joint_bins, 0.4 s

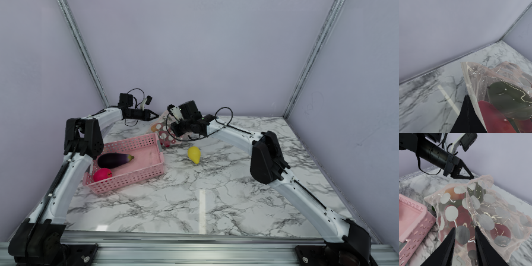R joints 46 161 151 -23 0 0, 506 121 103, 59 61 -53, 72 -70 0, 30. L joints -2 164 146 -21 48 7, 665 252 60, 49 -76 -42, -67 -64 38, 0. Camera -90 2 574, 76 -1 -65, 0 -100 2

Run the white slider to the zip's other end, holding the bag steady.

128 128 128 128 128 128 82 128 123 124 127 128 128 0
